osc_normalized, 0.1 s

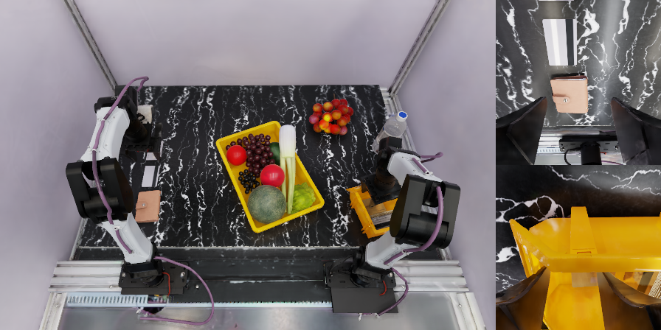R 244 -380 33, 3 -25 -97, -97 -25 4, 50. L 341 350 140, 18 -1 -98, 1 -100 1, 71. Camera -172 14 963, 50 1 -86, 0 -100 -1

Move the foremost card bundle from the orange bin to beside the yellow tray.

[-0.017, -0.001, -0.002, -0.001, 0.001, -0.005, -0.30, 0.000, 0.000, 0.000, 0.000, 0.000, 0.000, -0.63]
